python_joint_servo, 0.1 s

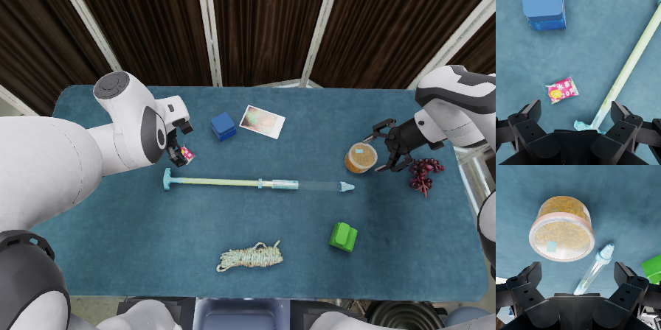R joints -31 25 9 -115 24 115 -8, 500 -355 98, -17 53 -83, -96 -27 2, 85. L joints -22 4 19 -144 -20 151 30, 478 212 115, 7 -14 -99, -87 -49 1, 85. Camera 153 -2 864, 36 1 -93, 6 -100 1
right.servo_j([-0.548, 0.440, 0.165, -2.008, 0.419, 2.004, -0.132])
right.gripper.move(0.085)
left.servo_j([-0.386, 0.078, 0.329, -2.518, -0.350, 2.642, 0.518])
left.gripper.move(0.085)

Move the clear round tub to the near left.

right.servo_j([-0.608, 0.721, 0.164, -1.600, 0.399, 1.690, -0.208])
left.servo_j([-0.458, 0.272, 0.313, -2.280, -0.279, 2.576, 0.303])
